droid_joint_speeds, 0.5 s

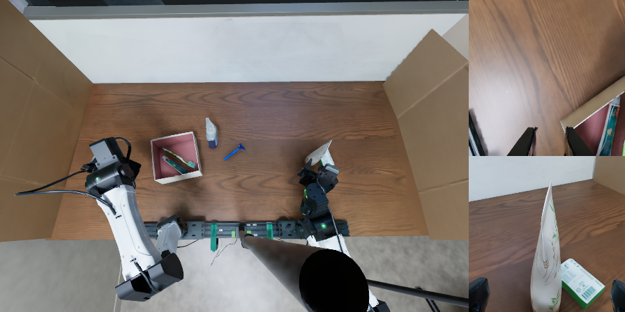R joints 19 17 9 -13 43 14, 231 -296 186, 86 -43 -25, -45 -89 0, 74. L joints 27 63 67 -71 -17 -37, 185 405 243, 19 44 -88, 93 -37 2, 19. Camera 28 31 907, 32 0 -95, -1 -100 0

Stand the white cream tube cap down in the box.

[0.00, 0.00, 0.00, 0.00, 0.00, 0.00, 0.21, 0.73, -0.26, -0.06, 0.12, 0.25, 0.62, 0.79]
